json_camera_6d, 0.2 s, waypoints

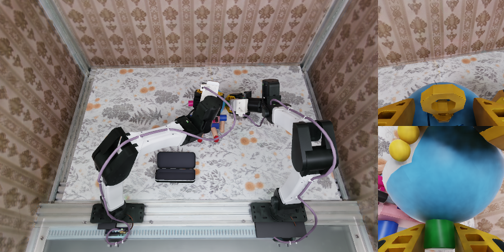R 161 -95 972, -85 -12 52, -2 -96 -26, 24. L 81 -126 904, 20 -70 69, 98 17 -11, 52. Camera 958, -3 -49 -87
{"right": {"position": [0.161, -0.095, 0.972], "rotation": [-0.533, 0.234, -0.813, -0.021, -0.964, -0.264], "gripper": 0.024}, "left": {"position": [0.081, -0.126, 0.904], "rotation": [0.036, -0.699, -0.714, 0.980, 0.165, -0.112], "gripper": 0.052}}

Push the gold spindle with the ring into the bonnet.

{"right": {"position": [0.159, -0.095, 0.971], "rotation": [-0.531, 0.239, -0.813, -0.024, -0.963, -0.268], "gripper": 0.000}, "left": {"position": [0.080, -0.133, 0.895], "rotation": [0.019, -0.682, -0.731, 0.985, 0.139, -0.104], "gripper": 0.051}}
